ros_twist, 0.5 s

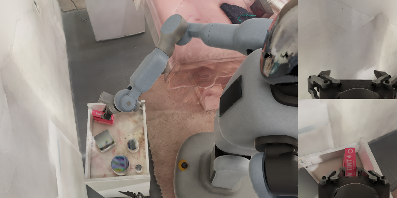R 607 -99 77, 50 -9 -86, -9 -99 6, 26. L 417 337 399, 93 -24 -29, -25 -97 1, 103. Camera 291 376 1224, 7 -46 -88, -99 -16 0

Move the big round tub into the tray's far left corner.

right_twist: {linear: {x: 0.003, y: 0.002, z: 0.002}, angular: {x: -0.01, y: 0.00, z: 0.00}}
right_gripper: {position: 0.042}
left_twist: {linear: {x: 0.000, y: 0.000, z: 0.000}, angular: {x: 0.00, y: 0.00, z: 0.00}}
left_gripper: {position: 0.103}
